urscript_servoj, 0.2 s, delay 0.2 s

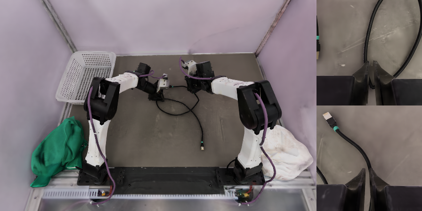R joints 19 113 71 -4 -10 -11, 454 -121 49, 57 39 -72, 56 -83 -1, 6. L joints -22 130 91 -30 52 64, 400 22 25, -10 -81 -58, -99 11 2, 6. Camera -112 20 855, 49 3 -87, 0 -100 -3
servoj([0.3340, 1.9796, 1.2395, -0.0682, -0.1771, -0.1941]) # right
rq_move(238) # right
servoj([-0.3855, 2.2722, 1.5855, -0.5278, 0.9052, 1.1146]) # left
rq_move(238) # left

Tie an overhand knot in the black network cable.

rq_move(255) # right
servoj([-0.3851, 2.2610, 1.5784, -0.5220, 0.9006, 1.1028]) # left
rq_move(255) # left
